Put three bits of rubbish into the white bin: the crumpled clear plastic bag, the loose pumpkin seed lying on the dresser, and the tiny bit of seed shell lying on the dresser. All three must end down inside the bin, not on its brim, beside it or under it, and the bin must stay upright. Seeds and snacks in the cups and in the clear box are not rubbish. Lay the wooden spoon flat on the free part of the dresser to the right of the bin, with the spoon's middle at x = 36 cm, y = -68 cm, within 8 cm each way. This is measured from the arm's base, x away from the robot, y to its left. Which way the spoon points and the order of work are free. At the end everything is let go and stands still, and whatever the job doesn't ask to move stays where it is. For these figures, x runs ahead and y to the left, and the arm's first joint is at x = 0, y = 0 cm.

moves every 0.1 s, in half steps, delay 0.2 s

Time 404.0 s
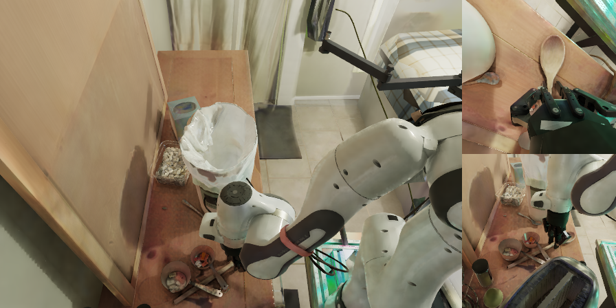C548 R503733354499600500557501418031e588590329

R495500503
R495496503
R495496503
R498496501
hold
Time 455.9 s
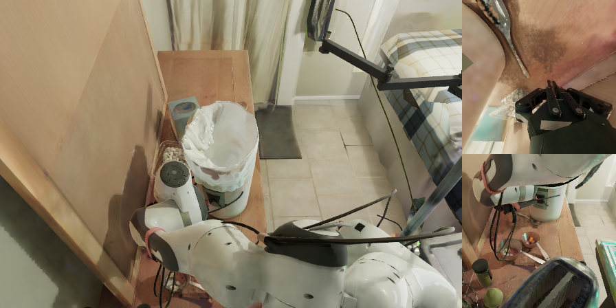C548 R447728401477591535419502441008e528625295

R499494504
R499496502
hold
hold
hold
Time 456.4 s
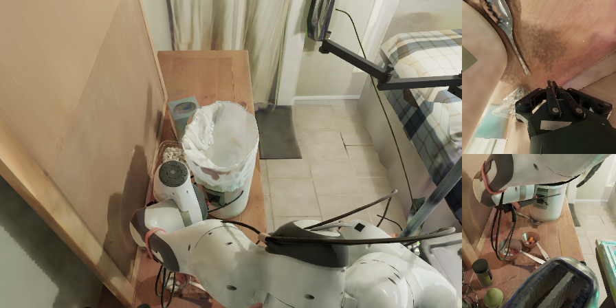C548 R447727402478591536418503442008e529624294

hold
R502490484
R505478468501498498492
R511454441500494494492
R515438417496490491493
R521412404493486488492
R525396397492482485493
R526380408488478484493
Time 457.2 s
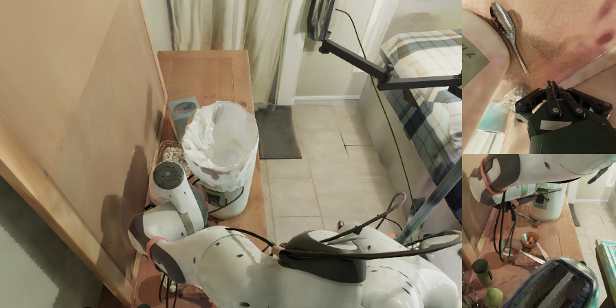C548 R449719393481592535421507439008e536622288

R525370418486474484493
R522362436484472483493
R517356447482470484493
R508348459481466486493
R503340468483464487493
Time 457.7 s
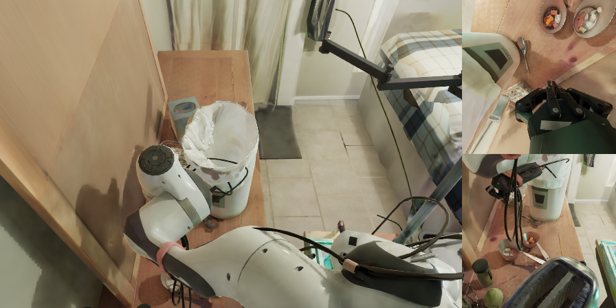C548 R456696379490596528431513429008e550613282

R502336478482462489493
R501334484484460491493
R506334493483458493493
R510334501485456494493
R520340516485454494493
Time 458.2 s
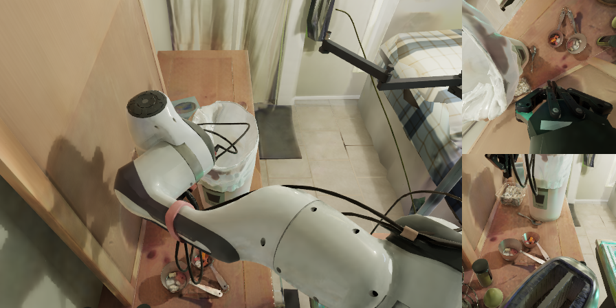C548 R462668377496598517446512417008e558605289

R530346527485454496493
R533372538486458498493
R533396545487462501493
R533416545489464501493
R515436527491470502493
